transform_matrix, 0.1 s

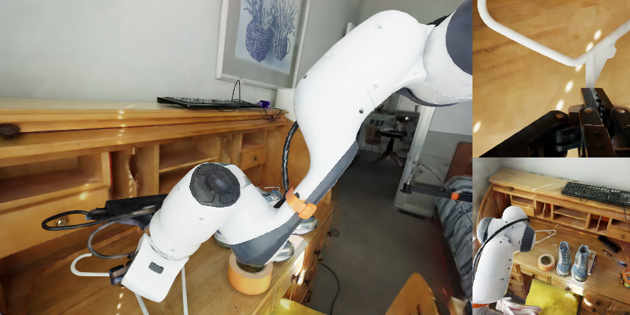R 709 239 82, 58 -1 -82, -21 -97 -14, 7. Camera 345 464 473, 52 -81 -26, -83 -56 9
matrix: 0.789 -0.215 0.576 0.709 -0.257 -0.966 -0.008 0.239 0.558 -0.141 -0.817 0.082; gripper: 0.007

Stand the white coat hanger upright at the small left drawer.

matrix: 0.575 -0.430 0.695 0.703 -0.508 -0.854 -0.108 0.255 0.641 -0.291 -0.710 0.112; gripper: 0.000
